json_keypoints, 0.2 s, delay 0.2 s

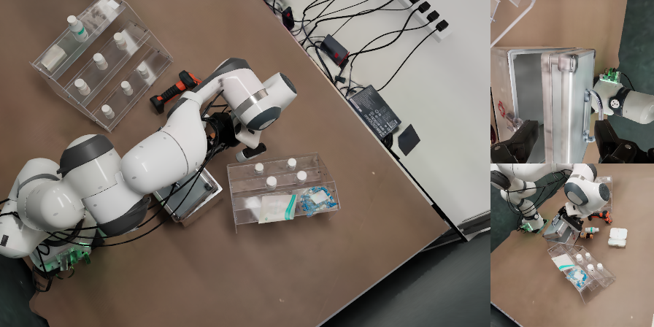R 426 -102 223, -75 10 -65, -66 -10 75, 63. Camera 299 -515 1493, 18 25 -95, 82 -58 0
{"arm": {"points": [516.7, -113.0, 301.5, 453.4, -97.6, 192.6, 399.1, -105.6, 254.3]}}

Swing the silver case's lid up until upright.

{"arm": {"points": [516.7, -121.1, 294.7, 450.9, -109.7, 186.9, 398.2, -114.2, 250.1]}}
